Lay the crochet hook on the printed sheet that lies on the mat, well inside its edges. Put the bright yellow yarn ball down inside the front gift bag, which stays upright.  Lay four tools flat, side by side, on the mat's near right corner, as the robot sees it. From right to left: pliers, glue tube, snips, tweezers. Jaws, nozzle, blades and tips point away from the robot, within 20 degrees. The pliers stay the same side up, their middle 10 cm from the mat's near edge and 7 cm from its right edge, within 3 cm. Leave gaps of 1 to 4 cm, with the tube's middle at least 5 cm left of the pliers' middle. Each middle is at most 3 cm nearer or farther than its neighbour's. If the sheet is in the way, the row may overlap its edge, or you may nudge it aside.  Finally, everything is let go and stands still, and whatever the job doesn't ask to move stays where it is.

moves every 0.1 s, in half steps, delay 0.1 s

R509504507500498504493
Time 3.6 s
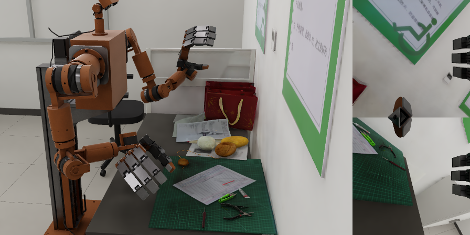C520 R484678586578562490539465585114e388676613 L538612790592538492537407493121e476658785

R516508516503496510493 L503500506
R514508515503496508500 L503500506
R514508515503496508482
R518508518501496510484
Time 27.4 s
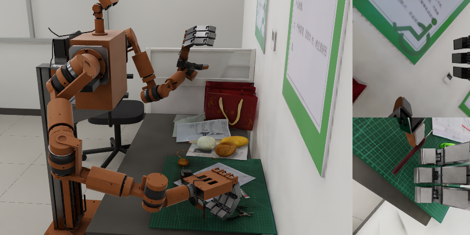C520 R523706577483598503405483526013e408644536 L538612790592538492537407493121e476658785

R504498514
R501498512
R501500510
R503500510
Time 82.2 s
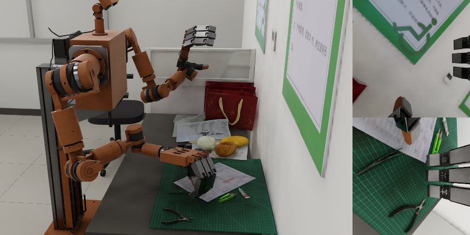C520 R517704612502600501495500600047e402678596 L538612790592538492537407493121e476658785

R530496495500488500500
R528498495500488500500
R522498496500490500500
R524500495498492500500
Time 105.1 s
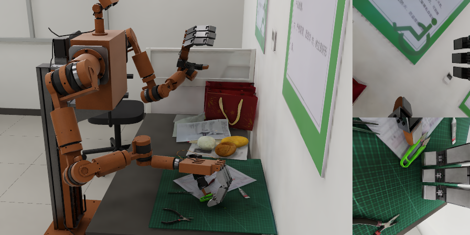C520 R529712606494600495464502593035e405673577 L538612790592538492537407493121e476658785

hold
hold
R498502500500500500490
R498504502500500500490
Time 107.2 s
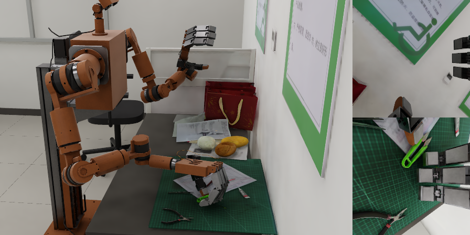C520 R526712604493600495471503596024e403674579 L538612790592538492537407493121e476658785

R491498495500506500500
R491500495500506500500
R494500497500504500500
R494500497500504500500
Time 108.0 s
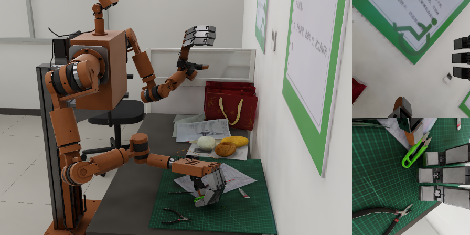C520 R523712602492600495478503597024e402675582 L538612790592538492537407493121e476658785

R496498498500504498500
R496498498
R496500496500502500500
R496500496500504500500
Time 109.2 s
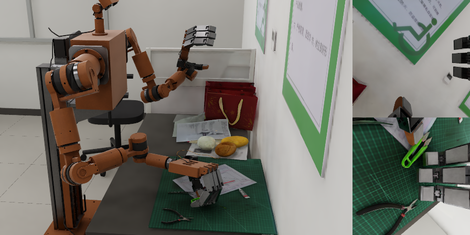C520 R521712601492600496483503599024e401675584 L538612790592538492537407493121e476658785

hold
R500494500
R500490500
R500490500
R500492500
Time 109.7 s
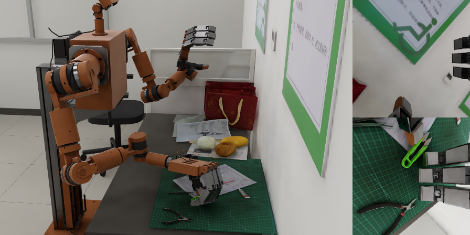C520 R521711601493600496483503598024e401675584 L538612790592538492537407493121e476658785

R498496500502504500500
R494498499
R494498499500504500500
R494500499
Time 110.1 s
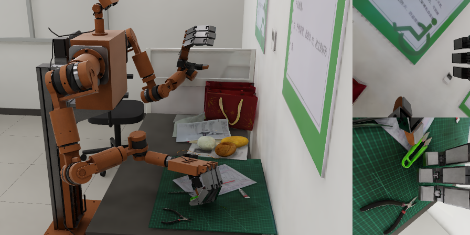C520 R520710601493600496485503599024e401676585 L538612790592538492537407493121e476658785

R496500498
R494500499500502500500
R494500499500504500500
R496500498
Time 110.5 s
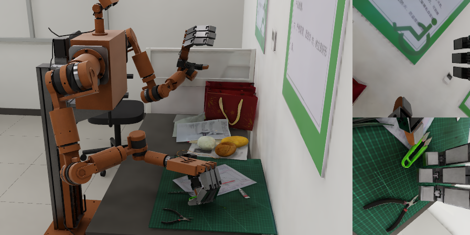C520 R519710600493600496487503599024e400676585 L538612790592538492537407493121e476658785

R496500500500504500500
R494498499
R494498499
R494500499500502502500
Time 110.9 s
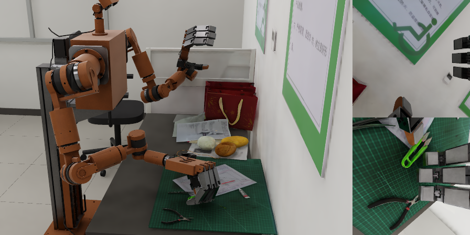C520 R518710601493600497489503599024e400676587 L538612790592538492537407493121e476658785

R496500500500504500500
hold
hold
hold
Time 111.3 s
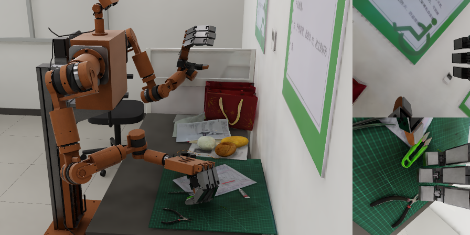C520 R517709600493600496491503600024e400676588 L538612790592538492537407493121e476658785

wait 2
R490500501500506500500
R482500504500512500500
R477500509500518500500
R473500509500520500500
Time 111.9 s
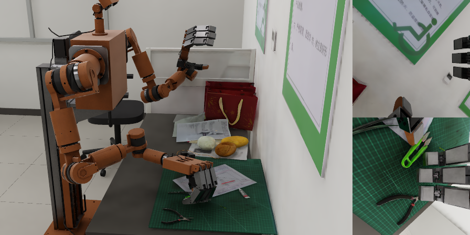C520 R515709600493600497497503600024e400677591 L538612790592538492537407493121e476658785

R473500509500520500500
R479500506500516500500
R483500508500514500500
R481500506500514500500
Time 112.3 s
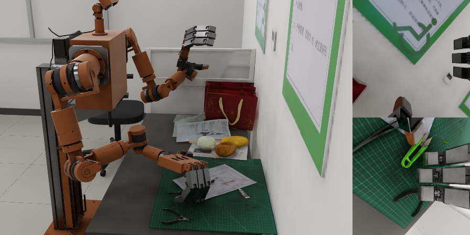C520 R510709602492600498510503599024e401678599 L538612790592538492537407493121e476658785

R481500506500514500500
R483500506500512500500
R485500506500512500500
R489500505500510500500
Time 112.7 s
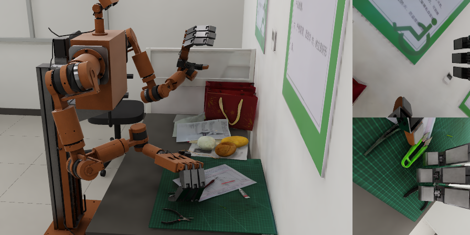C520 R506710603492600499519503598024e401678605 L538612790592538492537407493121e476658785

R491500505500508500500
R490502503500508500500
R490502503500508500500
R490502503500506500500
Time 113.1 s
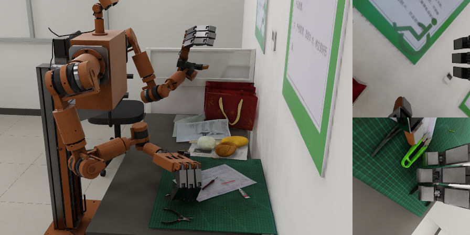C520 R504710604492600499526503597024e402678609 L538612790592538492537407493121e476658785

R492502503500506500500
R492502503
R494502503500504500500
R494500503500506500500
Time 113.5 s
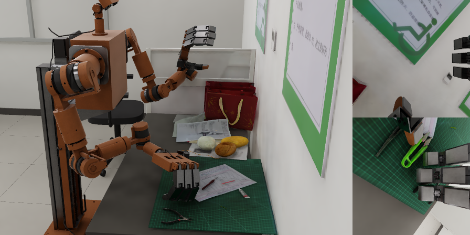C520 R502710604492600499529503596024e403677611 L538612790592538492537407493121e476658785

R494500503
R496502500
R496504500500502500500
R496504500
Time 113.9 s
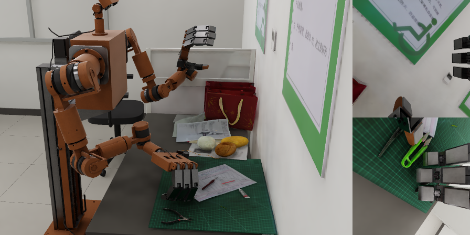C520 R501711604492600499531503595024e403677613 L538612790592538492537407493121e476658785

R498504502500504500500
R498504502
R496504502
R496502500500502500500
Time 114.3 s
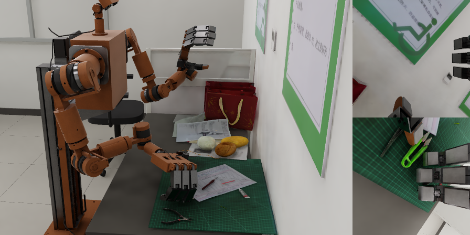C520 R501711605492600500533503594024e404677614 L538612790592538492537407493121e476658785

R498502500
R498504500
R498504500
R500504500
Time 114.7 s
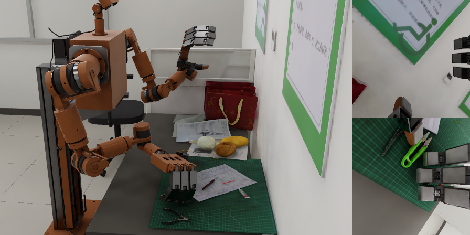C520 R500712605491600500534503594024e404677614 L538612790592538492537407493121e476658785

hold
hold
hold
hold
R500498502500502500512
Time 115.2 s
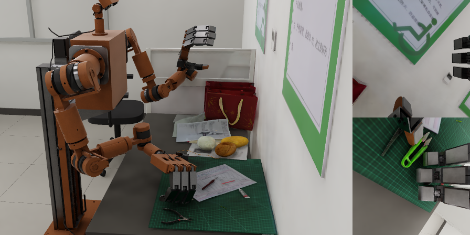C520 R500713605491600500534503594024e404677614 L538612790592538492537407493121e476658785

R500498502500502500512
R500496502
R500496502
R500492502
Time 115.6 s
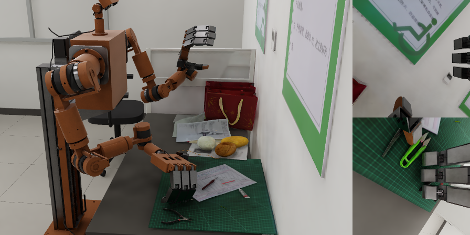C520 R500712605492600500535503594035e404677615 L538612790592538492537407493121e476658785

R500490500
R500484500
R500480500
R500476500
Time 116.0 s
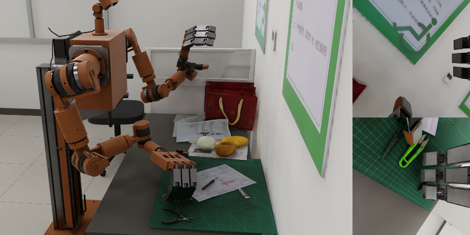C520 R500709605492600500535503594035e404677615 L538612790592538492537407493121e476658785

R500472500
R500482500
R500494500
hold
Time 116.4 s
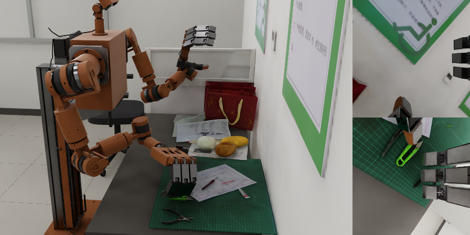C520 R500705605492600500535503594035e404677615 L538612790592538492537407493121e476658785

hold
R508500503500494500500
R519498504500486500500
R525498505500484500500
R527498507500482500500
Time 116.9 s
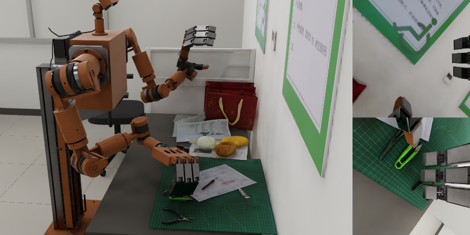C520 R503705606492600500529503596035e403677613 L538612790592538492537407493121e476658785

R529498507500480502500
R525498505498482502500
R525500505498484500500
R527498505500482500500
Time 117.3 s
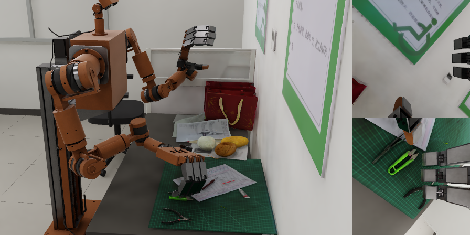C520 R508705607491600498516504599035e403678607 L538612790592538492537407493121e476658785

R529498505500482502500
R527498505500482502500
R527498505500482500500
R527498505498482500500
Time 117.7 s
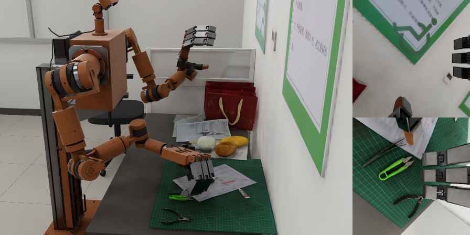C520 R514705609490599497503504600035e403678602 L538612790592538492537407493121e476658785

R529498505498480500500
R529498507500480500500
R527498505500482502500
R529496505500482502500
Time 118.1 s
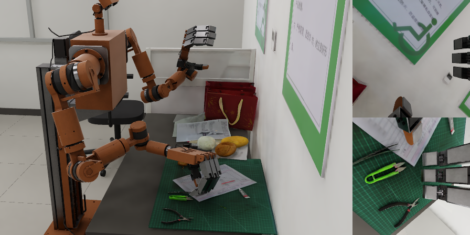C520 R520705610490599495488504599035e404677595 L538612790592538492537407493121e476658785

R529496505500482500500
R527498505498482500500
R527498505498482500500
R529498505500482500500
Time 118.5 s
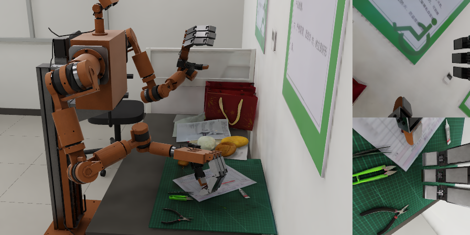C520 R526704612491599493474505596035e406676587 L538612790592538492537407493121e476658785

R529498505500480500500
R529498505498480502500
R529500505498482502500
R529502505500482500500
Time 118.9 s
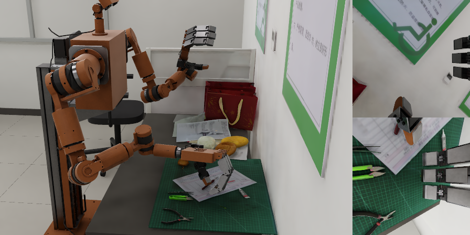C520 R531704613491599491462505592035e408674581 L538612790592538492537407493121e476658785

R529502505500482500500
R529502505500482500500
R527502505500482500500
R527502505498482502500
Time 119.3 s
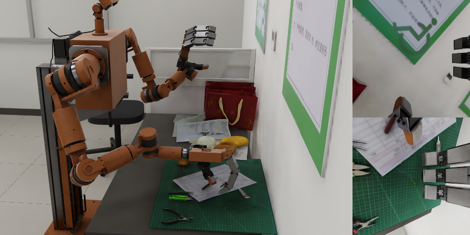C520 R537704614492599490450505586035e412672575 L538612790592538492537407493121e476658785

R529502505498482502500
R529502505500482500500
R529502505500480500500
R529502505498480500500
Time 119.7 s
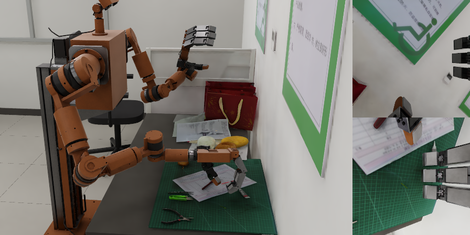C520 R543705616492599488438505579035e416669569 L538612790592538492537407493121e476658785

R531502505498482500500
R529502505500482500500
R527500505500482500500
R527502503500484502500
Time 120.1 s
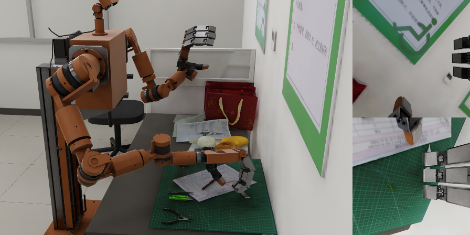C520 R548706617494599487428505569035e421665564 L538612790592538492537407493121e476658785

R525502503500484502500
R523500504498486500500
R521500504498488500500
R514500502500492500500
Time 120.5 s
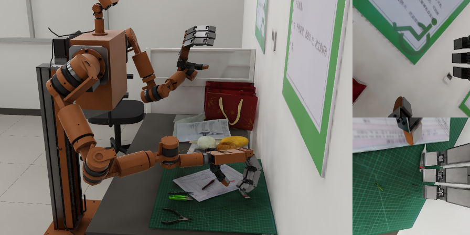C520 R553706618494599485421504561035e426662561 L538612790592538492537407493121e476658785

R512500503500492500500
R512500503500492500500
R514500502500492500500
R512500503500492500500
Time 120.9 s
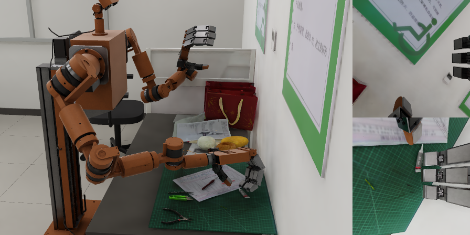C520 R556706618495599485417504556035e429661560 L538612790592538492537407493121e476658785

R512500503500492500500
R512500503500494500500
R510500501500494500500
R508500501
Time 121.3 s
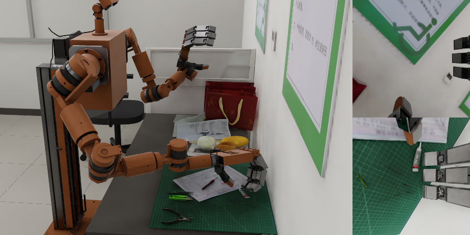C520 R558707618495599485415504552035e431659560 L538612790592538492537407493121e476658785

R508500501500496500500
R508500501498496500500
R506500501498496500500
R506498501
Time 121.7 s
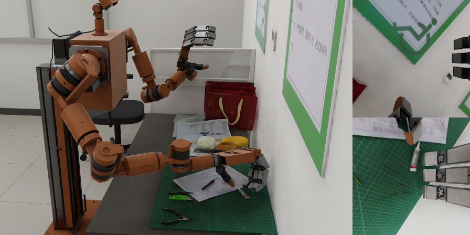C520 R559707619496599484413504549035e433659560 L538612790592538492537407493121e476658785

R506500501500498500500
R506500501500496500500
R504500502
R506498501500496500500
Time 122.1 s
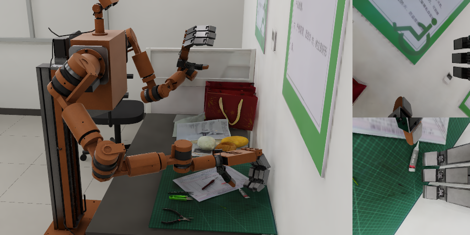C520 R560707619495599484412504547035e434658560 L538612790592538492537407493121e476658785

R506500501
R506500501500496500500
R506500501
R506498499500496500500
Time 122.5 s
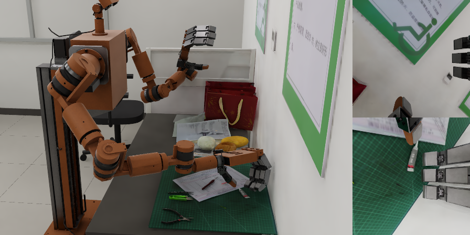C520 R561707619496599484411503545035e435658560 L538612790592538492537407493121e476658785

R506500501
R504500502
hold
hold
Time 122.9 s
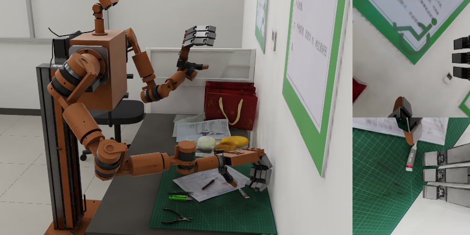C520 R562707620496599484410503543035e436658560 L538612790592538492537407493121e476658785

hold
R500504500
R500508500
R500510500
R500510500
R500510500500502498500e490514517
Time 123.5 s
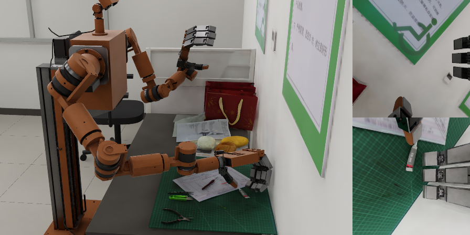C520 R562709620496599484410503543035e436659562 L538612790592538492537407493121e476658785

R500508500e490514517
R498508502
R500506500
R500504500
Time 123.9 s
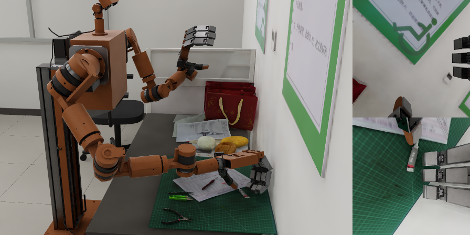C520 R562710620497599484410504544035e434661565 L538612790592538492537407493121e476658785

R500504500
R500506500
R500506500
R500506500
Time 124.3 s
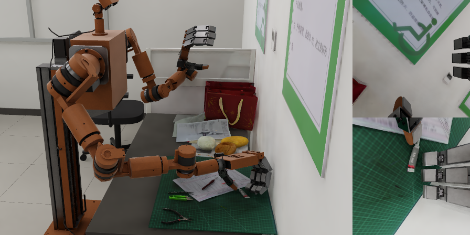C520 R562711620497599484410504544035e434662566 L538612790592538492537407493121e476658785

R500506500
R500506500
R500506500
R500506500
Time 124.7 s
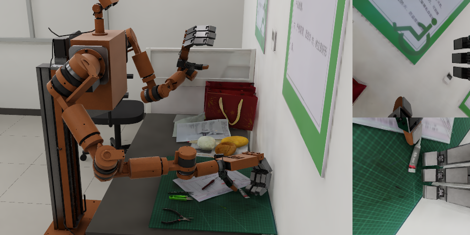C520 R562712620497599484410504544035e434662567 L538612790592538492537407493121e476658785

R498506500
hold
hold
hold
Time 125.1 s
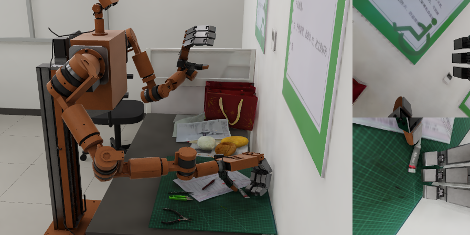C520 R562712620497599484410504544035e434663568 L538612790592538492537407493121e476658785

hold
hold
R500502500
R500504500
R500504500
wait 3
